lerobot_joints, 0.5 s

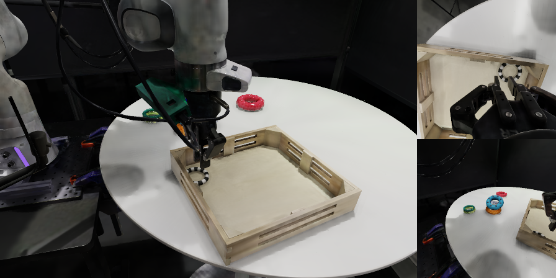R joints -14 10 -19 -127 3 136 -53, 462 -290 75, 0 0 -100, -34 94 0, 24. Camera 376 -760 434, 18 82 -54, 98 -20 1
{"j1.pos": -14.0, "j2.pos": 10.2, "j3.pos": -18.5, "j4.pos": -127.0, "j5.pos": 2.5, "j6.pos": 136.2, "j7.pos": -53.5, "grip.pos": 27}

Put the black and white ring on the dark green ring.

{"j1.pos": -14.1, "j2.pos": 15.5, "j3.pos": -18.0, "j4.pos": -128.6, "j5.pos": 5.6, "j6.pos": 142.9, "j7.pos": -55.2, "grip.pos": 28}
